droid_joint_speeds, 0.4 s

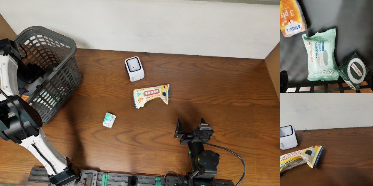R joints 0 1 1 -4 -6 5, 241 -229 185, 99 11 -8, 10 -99 -8, 98. L joints 30 119 116 -75 -3 -29, 377 484 179, 14 16 -98, 87 -50 4, 86. Camera 1 -30 847, 48 2 -88, 7 -100 1

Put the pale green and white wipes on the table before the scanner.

[0.00, 0.00, 0.00, 0.00, 0.00, 0.00, 0.00, 0.00, -0.01, -0.01, 0.01, 0.00, 0.00, 0.12]
